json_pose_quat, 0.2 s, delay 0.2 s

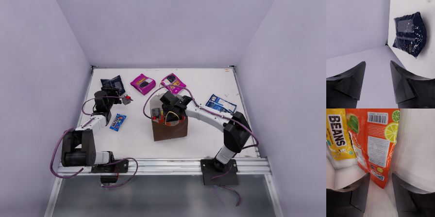R 280 -64 128, 33 18 -93, 92 17 36, 47. L 416 331 179, 94 -10 -33, -33 3 -94, 55. Camera -163 14 969, 49 -1 -87, -1 -100 1
{"right": {"position": [0.280, -0.064, 0.128], "rotation": [0.075, 0.621, 0.760, 0.176], "gripper": 0.047}, "left": {"position": [0.416, 0.331, 0.179], "rotation": [0.386, -0.547, 0.606, -0.430], "gripper": 0.055}}

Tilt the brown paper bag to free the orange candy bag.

{"right": {"position": [0.279, -0.067, 0.141], "rotation": [0.094, 0.640, 0.733, 0.211], "gripper": 0.051}, "left": {"position": [0.416, 0.330, 0.179], "rotation": [0.386, -0.546, 0.606, -0.430]}}
